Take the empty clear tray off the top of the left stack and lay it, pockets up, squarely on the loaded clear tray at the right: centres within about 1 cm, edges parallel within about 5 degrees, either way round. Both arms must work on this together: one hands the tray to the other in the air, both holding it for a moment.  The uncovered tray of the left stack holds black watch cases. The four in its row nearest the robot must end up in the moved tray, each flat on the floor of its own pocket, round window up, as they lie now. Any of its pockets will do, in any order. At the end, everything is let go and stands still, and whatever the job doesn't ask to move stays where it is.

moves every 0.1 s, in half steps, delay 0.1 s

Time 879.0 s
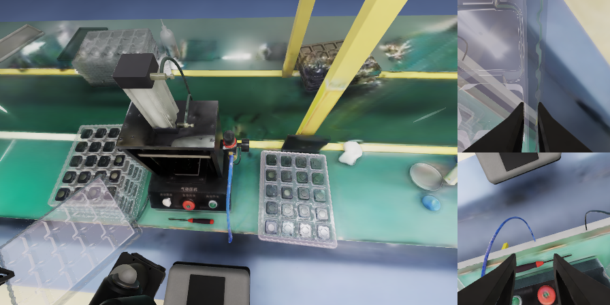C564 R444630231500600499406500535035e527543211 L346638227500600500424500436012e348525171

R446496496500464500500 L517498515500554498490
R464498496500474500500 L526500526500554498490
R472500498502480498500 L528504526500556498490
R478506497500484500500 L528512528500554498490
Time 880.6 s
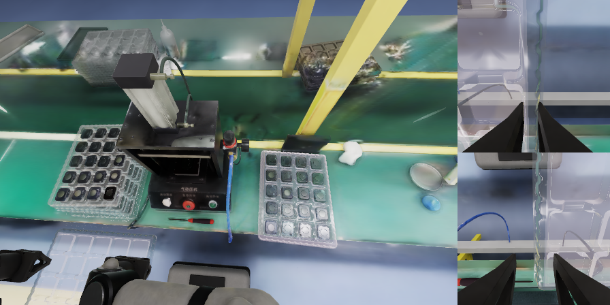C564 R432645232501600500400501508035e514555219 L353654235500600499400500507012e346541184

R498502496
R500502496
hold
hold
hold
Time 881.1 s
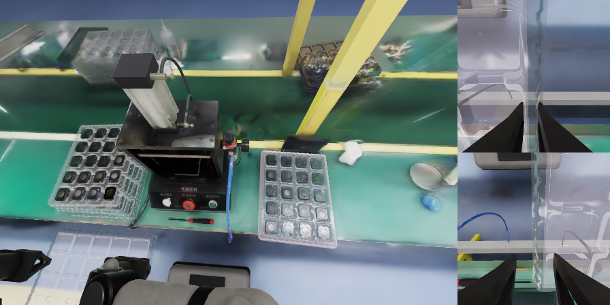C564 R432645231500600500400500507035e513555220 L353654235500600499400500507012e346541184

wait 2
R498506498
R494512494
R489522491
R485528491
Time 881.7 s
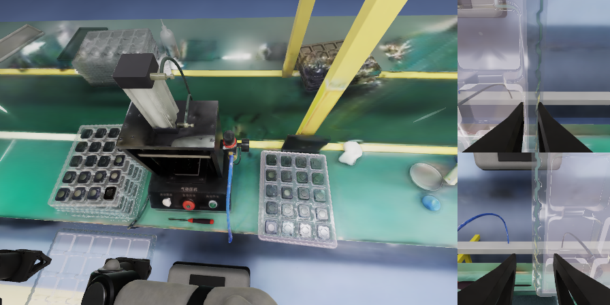C564 R431647230501600500400501506035e513557220 L353654235500600499400500507012e346541184

R490532497
R492534503
R496526506
R498520504
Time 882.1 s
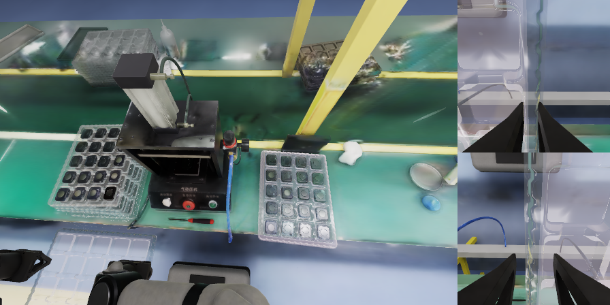C564 R430654229501600499400501505035e510560220 L353654235500600499400500507012e346541184

R496508504
R498504506
R499500508
R501500508
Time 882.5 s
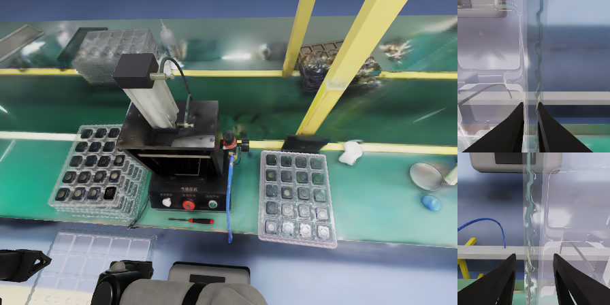C564 R430655228500600499400500504035e510561220 L353654235500600499400500507012e346541184

R498500506
R498500506
R500500504
hold
R500500502500500500465
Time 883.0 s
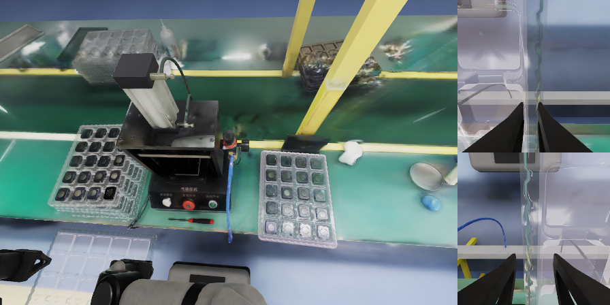C564 R430655229500600500400500506035e510562220 L353654235500600499400500507012e346541184

R500500502500500500465
R500500502500500500479
R500500500500500500489
R500500500500500500489
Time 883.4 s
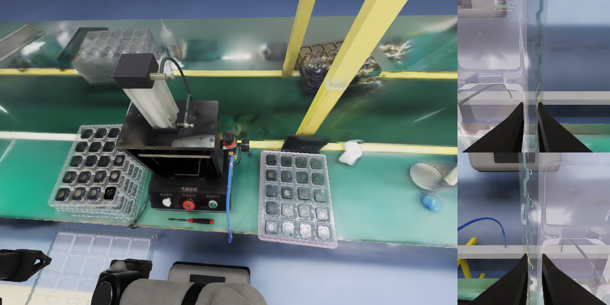C564 R430655229500600500400500506012e510562220 L353654235500600499400500507012e346541184

R500500500500500500489
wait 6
L500500500500500500536
L500500500500500500536
L500500500500500500530
L500500500500500500509
hold
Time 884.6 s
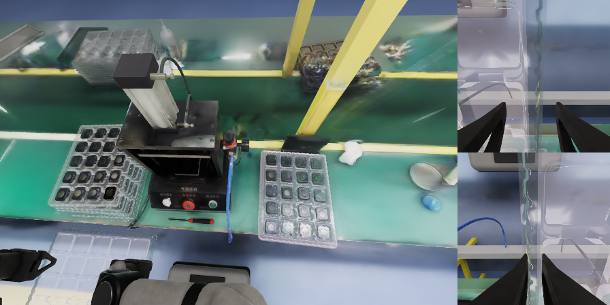C564 R430655229500600500400500506012e510562220 L353654235500600499400500507046e346540184

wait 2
L500492500
L500482500
L500466500
L496452498
L497440510
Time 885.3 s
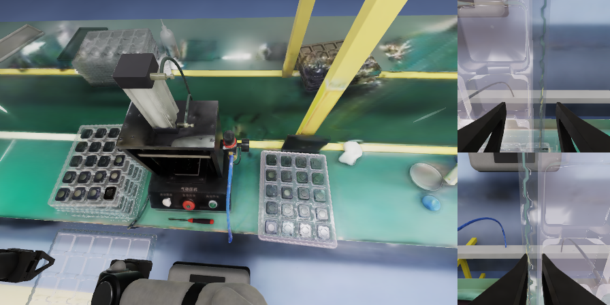C564 R430655229500600500400500506012e510562220 L354648236501600500400501507046e346538183

L497434522502498502500
L504454564510496501500
L506476596516496503500
L516496619518496501500
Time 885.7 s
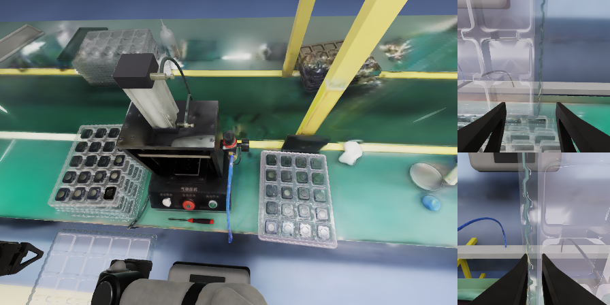C564 R430655229500600500400500506012e510562220 L354639247500600506400500505046e347536185

L524504629518498499500
L525504637518496501500
L525506633518496501500
L521512609514498501500
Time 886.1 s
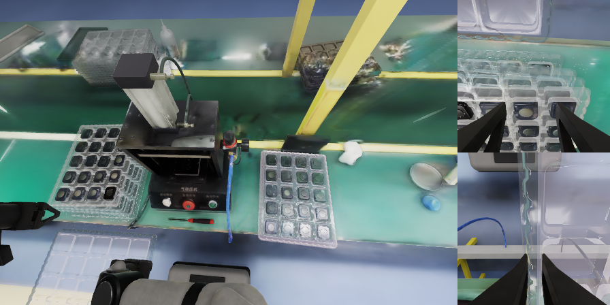C564 R430655229500600500400500506012e510562220 L358638274501598520400501501046e349545195

L518516585512500501500
L513534545
L509546519
L504546502
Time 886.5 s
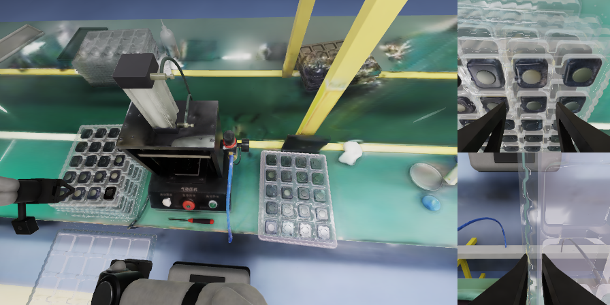C564 R430655229500600500400500506012e510562220 L361641286500597525400500502046e353553203

L500534500
L500516502
L498506502
hold
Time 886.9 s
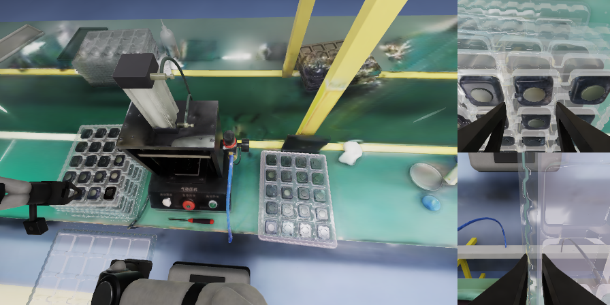C564 R430655229500600500400500506012e510562220 L361646286501597525400500502046e354556204

hold
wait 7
L498504500500498500500
L498508500
L498512498500496500500
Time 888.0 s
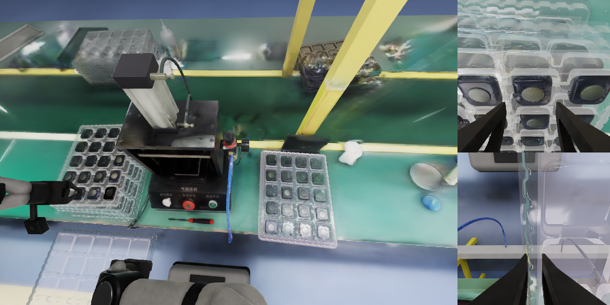C564 R430655229500600500400500506012e510562220 L361647286500597525400500501046e354557205

L498512498
L498512498
L498508498
L500508500
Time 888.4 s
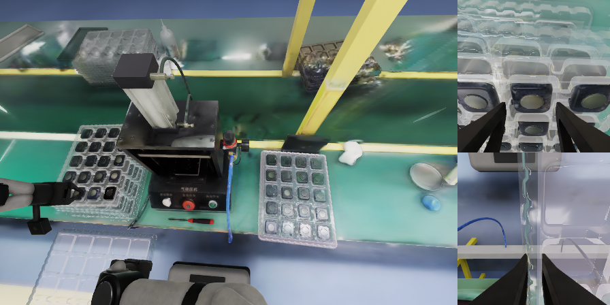C564 R430655229500600500400500506012e510562220 L361649286501597525400501500046e354558205

L498510502
L498508500
L500508500
L500508502
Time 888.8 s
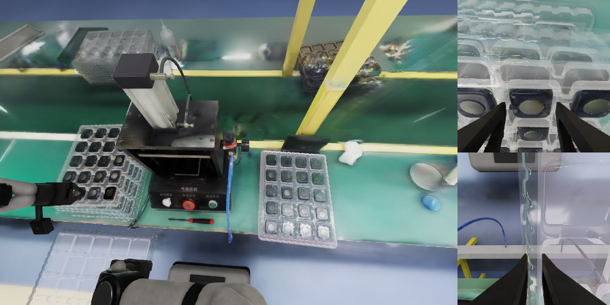C564 R430655229500600500400500506012e510562220 L360651286500597525400500499046e355559205

L500512504
L502510502
L502506500
hold
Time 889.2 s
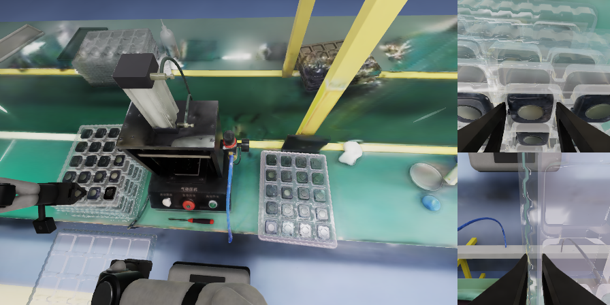C564 R430655229500600500400500506012e510562220 L360652287500597525400500499046e355560206

hold
hold
L500500500500500500479
L500500500500500500479
L500500500500500500488
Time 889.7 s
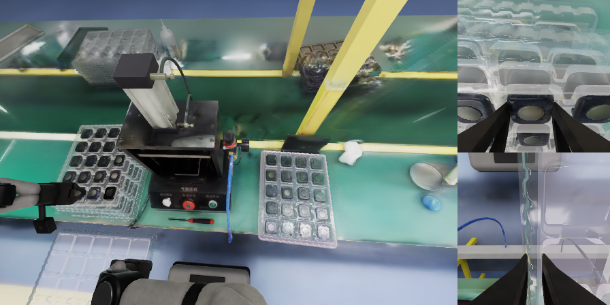C564 R430655229500600500400500506012e510562220 L360652287500597525400500499038e355560206

L500500500500500500488
L500500500500500500488
L498490500
L496482500
L498466498
L498448500
L493440490500490502490
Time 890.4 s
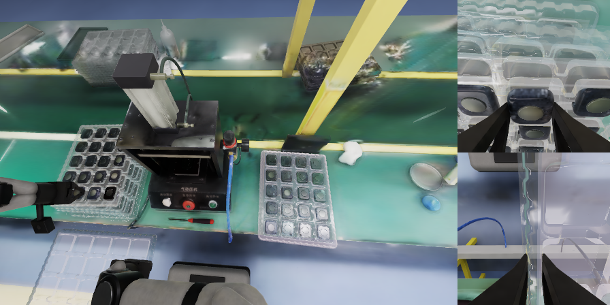C564 R430655229500600500400500506012e510562220 L361649287501597526400502499038e354558205

L492444476500482504490
L490468447498460504490
L485484429498442504490
L484494411496434504490
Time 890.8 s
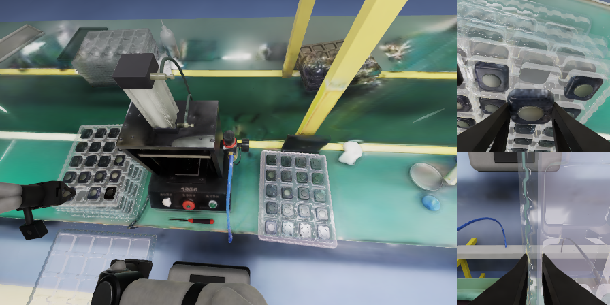C564 R430655229500600500400500506012e510562220 L363641279496597525403502474038e350547197

L482494407496430504490
L486490409498428504490
L488490409498428504490
L492494406498428502490
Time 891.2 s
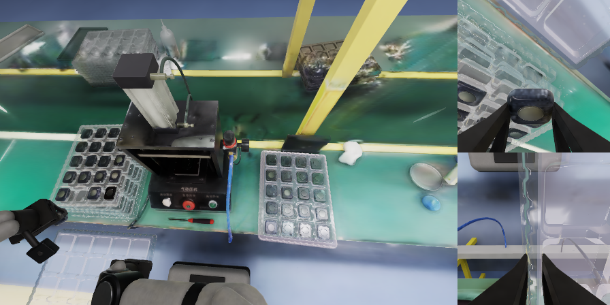C564 R430655229500600500400500506012e510562220 L362641262483597519428501430038e347538185

L494494406498428502490
L496494406496430500490
L498496406496430500490
L497502422496442500490
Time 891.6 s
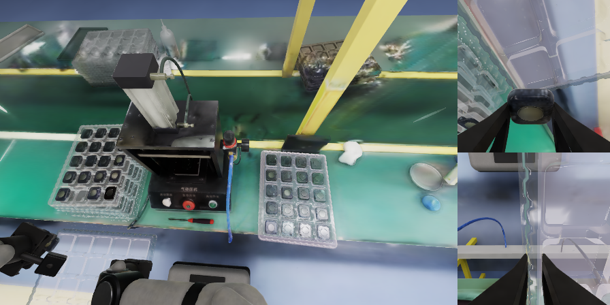C564 R430655229500600500400500506012e510562220 L361640244476597509472501404038e347533179

L500510434496454500490
L502528462498474500490
L505544480498490498490
L507544488
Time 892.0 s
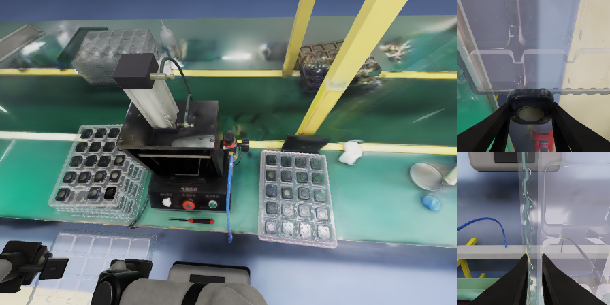C564 R430655229500600500400500506012e510562220 L360644237473596503492501400038e347534178

L507532489
L504516494
L502508494
L502502494
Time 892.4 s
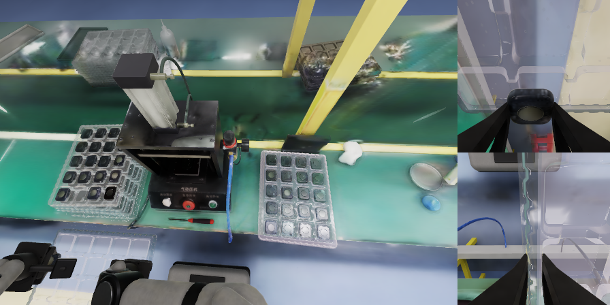C564 R430655229500600500400500506012e510562220 L361648236474596502492500400038e346537180

L504502494
L504502496
L504502496
L502502496
hold
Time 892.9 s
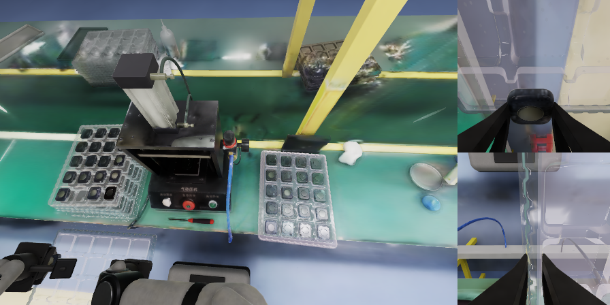C564 R430655229500600500400500506012e510562220 L361648236474597502493500400038e346537180

hold
hold
L500504498
L498506494
L497510492
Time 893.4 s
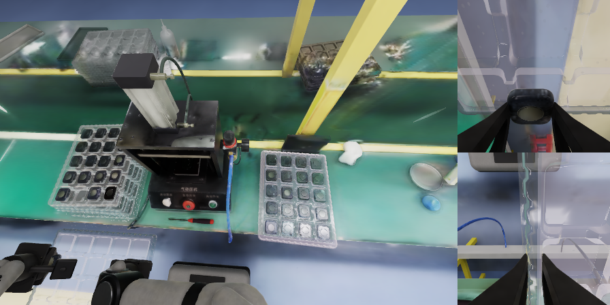C564 R430655229500600500400500506012e510562220 L361649235474597502492500400038e346537180

L495510490
L496506494
L496502496
L496500500
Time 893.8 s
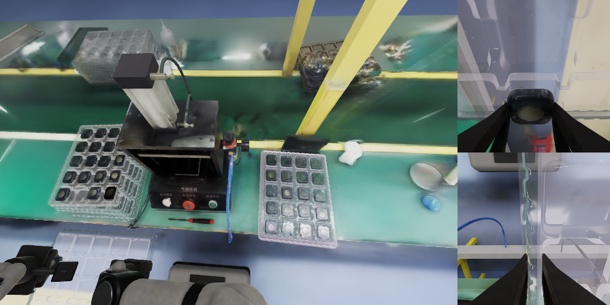C564 R430655229500600500400500506012e510562220 L361650234475597502492500400038e346537180

hold
L496500500
L496500500
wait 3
L498504500
L498508498
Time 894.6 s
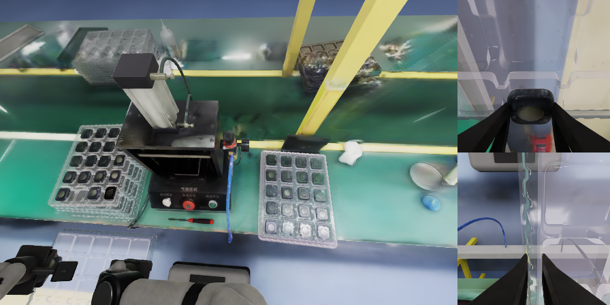C564 R430655229500600500400500506012e510562220 L360650234474597502493500400038e346538180

L500510498
L504510500
L504510500
L502512502
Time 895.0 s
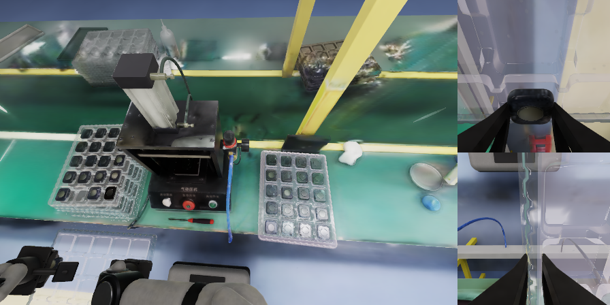C564 R430655229500600500400500506012e510562220 L360652234474597502493500400038e346538181

L504512502
L504510502
L502506502
hold
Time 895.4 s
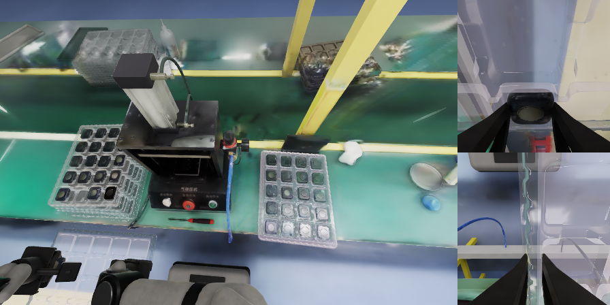C564 R430655229500600500400500506012e510562220 L360654233474597501493499400038e346540182

hold
hold
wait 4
L500500500500500500514
L502500500500500500513
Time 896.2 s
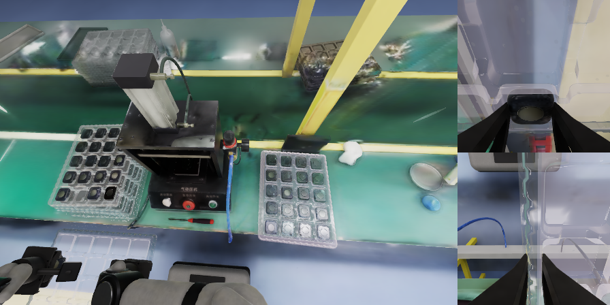C564 R430655229500600500400500506012e510562220 L360654233474597501493499400039e346540182

L500500500500500500510
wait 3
L502490500
L502482500
L502464500
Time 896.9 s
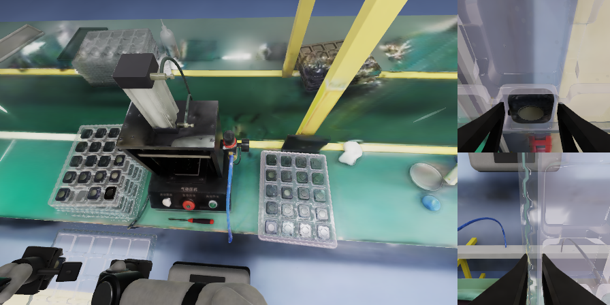C564 R430655229500600500400500506012e510562220 L361653234475597502492500400049e346539181

L496450500
L492436507498506500500
L491430513498514500500
L483446541500534502500
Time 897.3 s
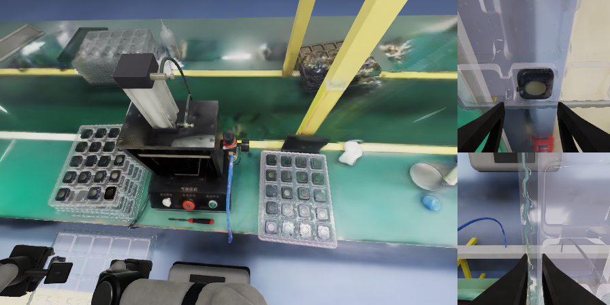C564 R430655229500600500400500506012e510562220 L361643235476597502488499401049e347533178

L476468564500552504500
L469486578500562504500
L473494584500568502500
L478496590500570502500
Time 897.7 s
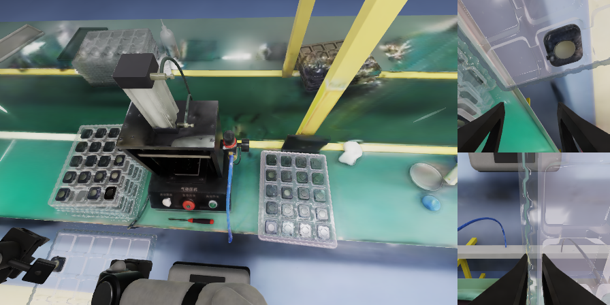C564 R430655229500600500400500506012e510562220 L357639247478597511454499411049e347531177

L482498589500570500500
L484504585500572500500
L482506585500572500500
L483506583498572500500
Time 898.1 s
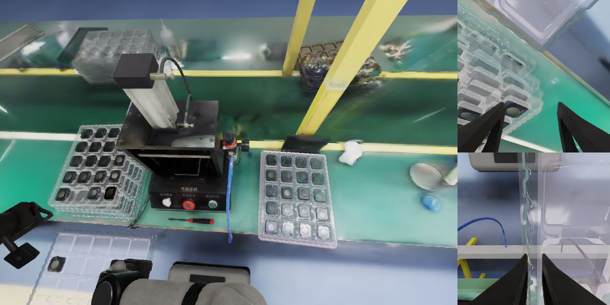C564 R430655229500600500400500506012e510562220 L351638268487597523413500451049e348539188

L488506585498570500500
L495510572498560500500
L500516560498552498500
L504534534498534498500
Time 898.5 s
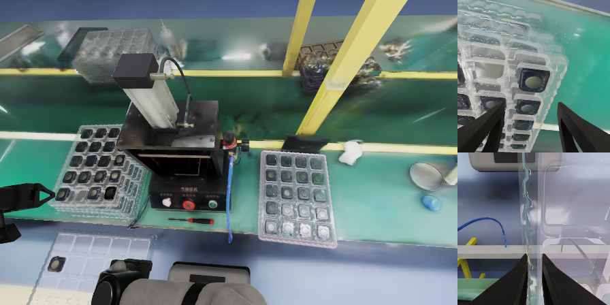C564 R430655229500600500400500506012e510562220 L347638282497596526401499490049e350549198

L503546516498516498500
L504542502
L502532502
L498510506
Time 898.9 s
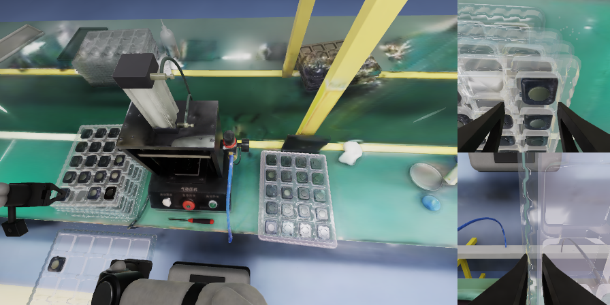C564 R430655229500600500400500506012e510562220 L348646284501597524400501501049e353557204

L496498506
L496494506
L496494506
L494494506
L496494506
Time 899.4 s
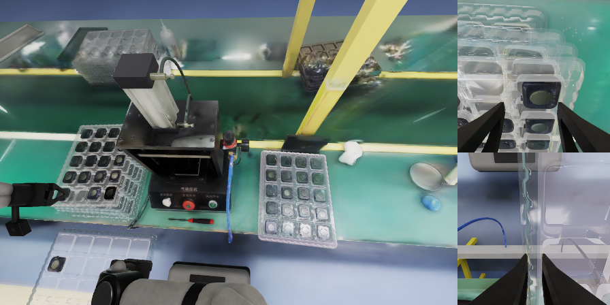C564 R430655229500600500400500506012e510562220 L348647285501597524400501501049e354558204

L498496502
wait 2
L498506504
L499512508
L501514508
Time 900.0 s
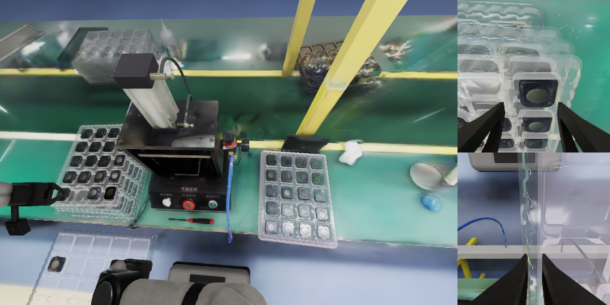C564 R430655229500600500400500506012e510562220 L347647286500597525400500501049e354559205

L504514504
L504516500
L502516498
L502510498
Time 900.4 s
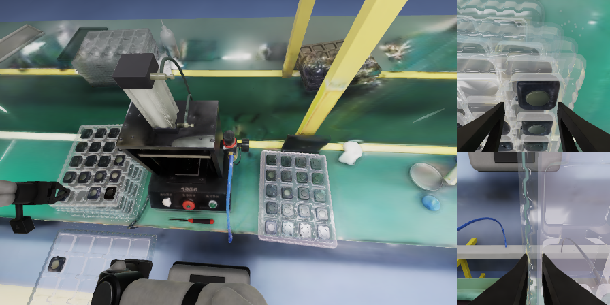C564 R430655229500600500400500506012e510562220 L347650287500597525400500501049e355560206

L502506500
hold
hold
hold
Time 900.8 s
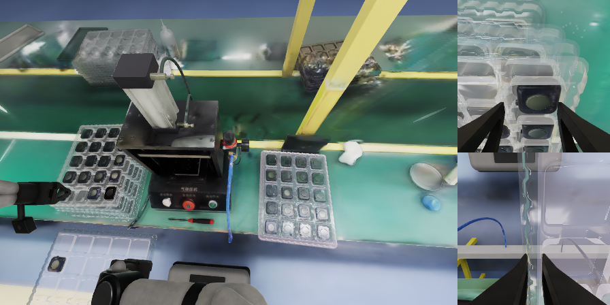C564 R430655229500600500400500506012e510562220 L348650287500597525400500501049e355561206

hold
L500500498500500500482
L500500498500500500482
L498494496500500500490
L502490494
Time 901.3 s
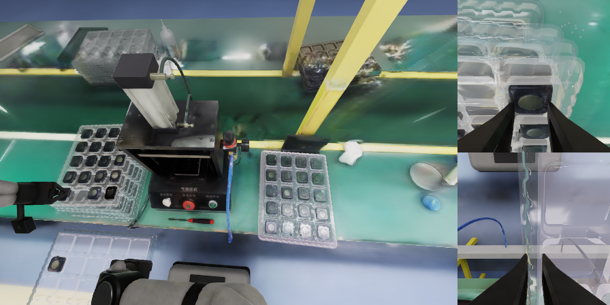C564 R430655229500600500400500506012e510562220 L347650287500597525400500501030e355561206

L502490496
L494494496
L494500496
L496500496
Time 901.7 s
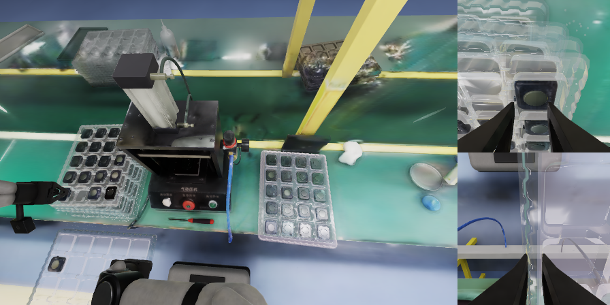C564 R430655229500600500400500506012e510562220 L348649287502597526400501502030e355560205

L496498498
hold
hold
hold
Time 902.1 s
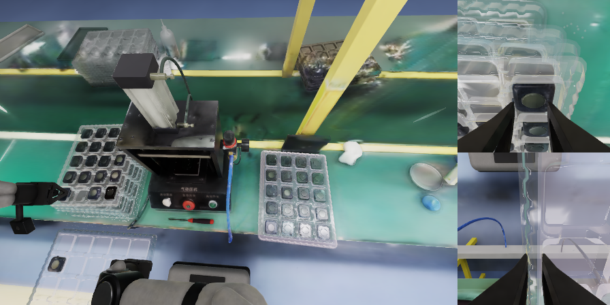C564 R430655229500600500400500506012e510562220 L348649286501597525400501501030e355560205

L500500500500500500519
L500502500500500500519
L500508500500500500512
L500516500
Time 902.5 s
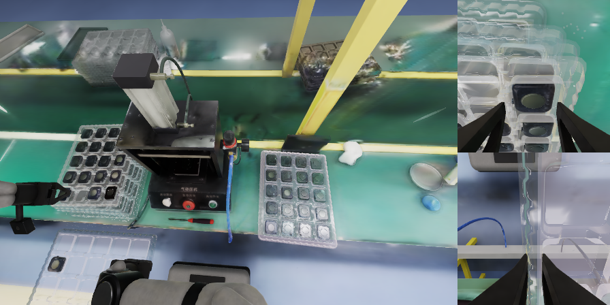C564 R430655229500600500400500506012e510562220 L348649286501597525400501501048e355560205

L500514500
L502508500
L502508500
L502508500
L502508500
L502508502
L502508500
L502508500
L502504500500500500482
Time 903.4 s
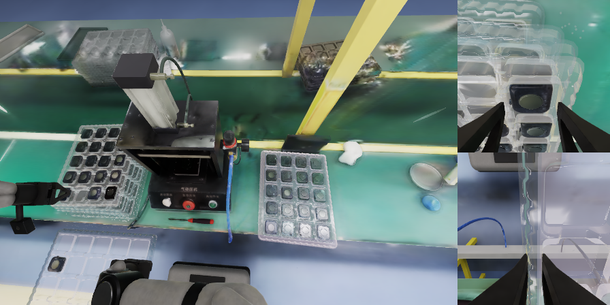C564 R430655229500600500400500506012e510562220 L347649286500597526400500501049e355560205

L502502502500500500482
L504498500500500500489
L504492500
L504496500
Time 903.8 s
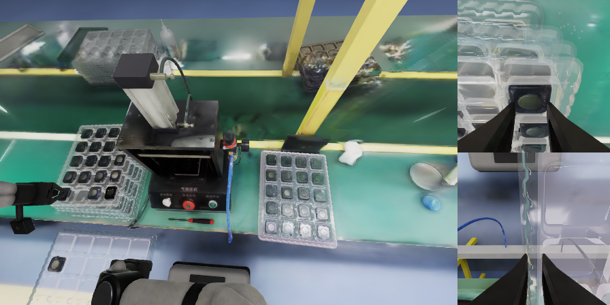C564 R430655229500600500400500506012e510562220 L348650286501597525400500501029e355560205

L496496502
hold
hold
L500500500500500500517
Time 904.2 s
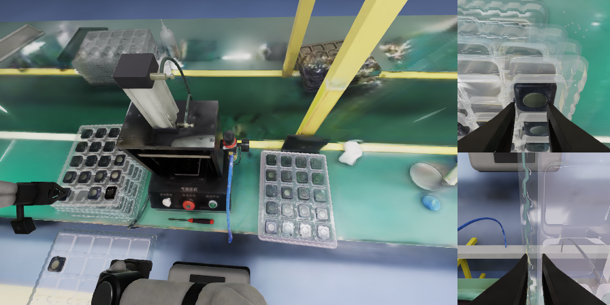C564 R430655229500600500400500506012e510562220 L348649286501597526400500501029e355560205

L498502500500500500517
L498506500500500500510
L500512500
L502510500
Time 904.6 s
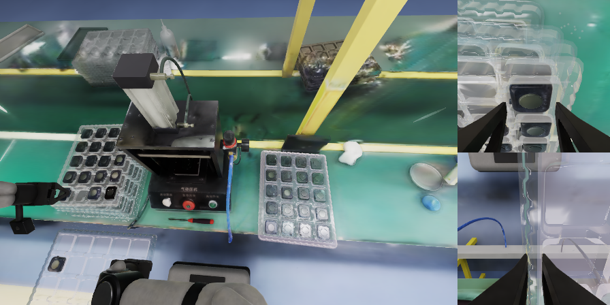C564 R430655229500600500400500506012e510562220 L347649286499597525400499501045e355560205

L508506501
L508506501
L508506501
L508506501
L508506501
L508506501
L508506501
L506498500500502498505
L506490500500502498505
L502476500
